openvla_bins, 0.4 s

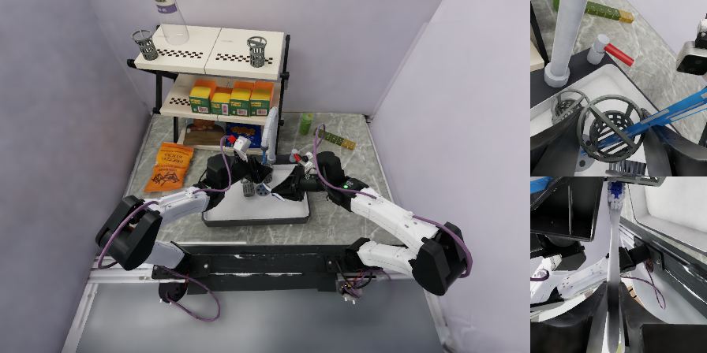R 36 46 737, -88 0 48, 36 66 66, 13. L -5 -39 813, 75 -47 46, 63 33 -70, 57. Camera 864, 2 -51 -86

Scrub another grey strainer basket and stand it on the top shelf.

119 119 140 121 131 124 0 128 129 129 128 128 129 47
